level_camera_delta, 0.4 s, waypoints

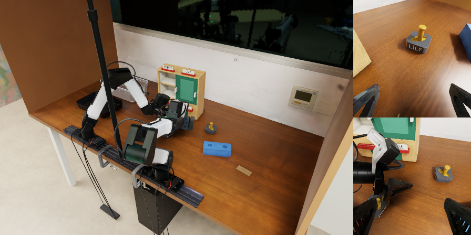R 28 745 1042, 28 51 82, 95 0 -33, 92. L 44 848 1168, 90 44 -3, 2 -11 -99, 92. Camera 901, 0 57 82, 100 1 0

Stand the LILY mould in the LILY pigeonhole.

R501494502501500499501 L602521497510544479501
